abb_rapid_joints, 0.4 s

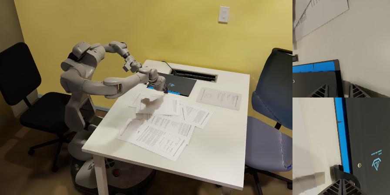R joints 30 -18 -102 -99 8 0 38, 461 280 53, 13 66 -74, 14 73 67, 0. L joints 142 17 -75 -148 11 -29 -53, 284 381 24, 72 -20 -67, -64 17 -75, 25. Camera 932 -1404 1175, -28 78 -56, 94 34 0
T_ROB_R: MoveAbsJ [30.2,-17.7,-102.1,-98.9,8.4,-0.4,37.6], vmax, fine, tool0;
T_ROB_R: g_MoveTo 0.0;
T_ROB_L: MoveAbsJ [141.8,16.8,-75.0,-148.4,11.2,-28.8,-53.4], vmax, fine, tool0;
T_ROB_L: g_MoveTo 25.4;

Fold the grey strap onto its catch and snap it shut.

T_ROB_R: MoveAbsJ [29.7,-13.7,-101.5,-94.1,8.7,0.9,38.1], vmax, fine, tool0;
T_ROB_L: g_MoveTo 26.0;
